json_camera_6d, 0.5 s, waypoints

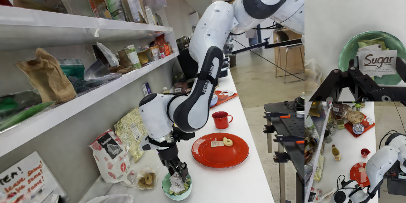R 100 296 577, 32 90 30, 57 6 -82, 61. Camera 537, -31 -91 -29
{"arm": {"position": [0.100, 0.296, 0.577], "rotation": [0.753, -0.434, 0.494, 0.573, 0.064, -0.817], "gripper": 0.061}}

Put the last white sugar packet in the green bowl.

{"arm": {"position": [0.092, 0.317, 0.578], "rotation": [0.772, -0.417, 0.479, 0.555, 0.074, -0.829], "gripper": 0.022}}
